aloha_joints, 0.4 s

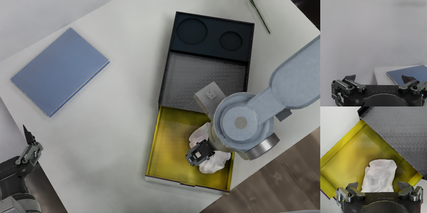R joints -143 -38 80 135 148 0 63, 272 -165 38, 13 0 -99, 0 -100 0, 91. L joints 75 -81 -32 -115 -9 25 6, 537 206 107, 95 -14 -28, -15 -99 2, 103. Camera 135 63 931, 30 -20 -93, -56 -83 0
[1.310, -1.412, -0.555, -2.011, -0.156, 0.437, 0.108, 1.00, -2.494, -0.668, 1.402, 2.349, 2.578, 0.008, 1.101, 0.88]

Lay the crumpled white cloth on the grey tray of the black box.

[1.310, -1.412, -0.555, -2.011, -0.156, 0.437, 0.108, 1.00, -2.553, -0.669, 1.417, 2.323, 2.531, 0.009, 1.100, 0.88]
